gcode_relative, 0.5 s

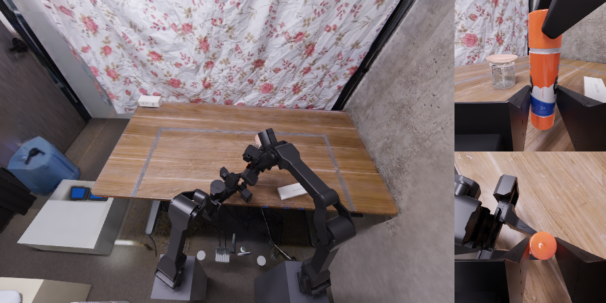R 391 -22 169, 27 44 -85, 87 -49 2, 22. L 394 -20 103, 69 -72 -2, -72 -69 2, 23. Camera -61 68 856, 62 1 -79, 4 -100 3

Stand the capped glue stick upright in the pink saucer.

T1 G91 G1 X-0.9 Y-0.8 Z12.6 A0.0 B0.0 C0.0 S0.0
T2 G91 G1 X-0.5 Y-1.9 Z10.9 A0.0 B0.0 C0.0 S0.0
